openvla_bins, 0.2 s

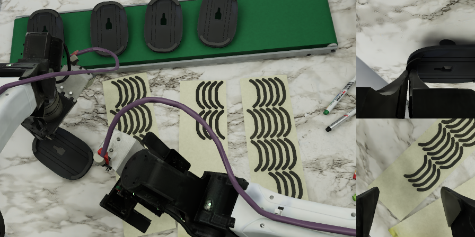R -64 120 768, -58 -10 81, 53 -80 28, 87. L -281 26 876, -17 22 96, 83 55 2, 4. Camera 852, -9 -38 -92

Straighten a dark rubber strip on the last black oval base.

128 128 128 128 128 128 255 128 128 128 127 128 128 0
